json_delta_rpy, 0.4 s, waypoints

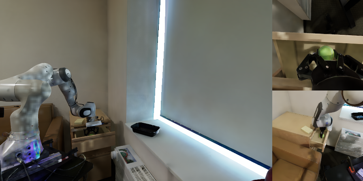R 598 145 -116, -2 -3 -100, -82 57 0, 66. Camera -364 -818 519, 88 45 -13, 46 -89 2

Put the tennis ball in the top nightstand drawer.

{"arm": {"position": {"x": 16.6, "y": 3.8, "z": -37.1}, "rotation": {"roll": 1.6, "pitch": -1.0, "yaw": -1.9}, "grip": 0.29}}
